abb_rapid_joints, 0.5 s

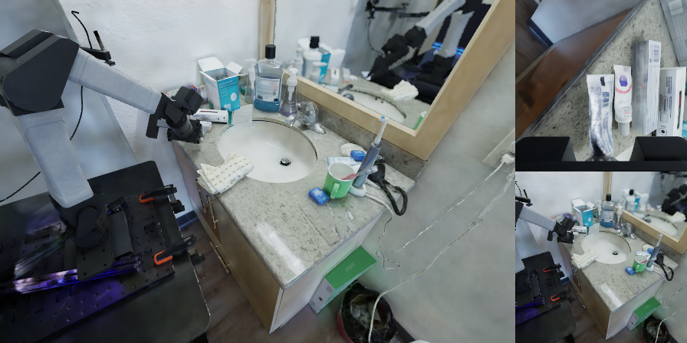R joints 26 102 56 -14 -27 -112, 367 222 38, 21 60 -77, 50 61 62, 15. Camera 205 -445 518, 37 61 -70, 86 -51 1
MoveAbsJ [25.9,101.6,56.4,-14.2,-26.6,-111.7], vmax, fine, tool0;
g_MoveTo 14.9;

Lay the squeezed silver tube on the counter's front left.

MoveAbsJ [25.9,102.6,54.3,-6.3,-26.5,-112.4], vmax, fine, tool0;
g_MoveTo 7.9;
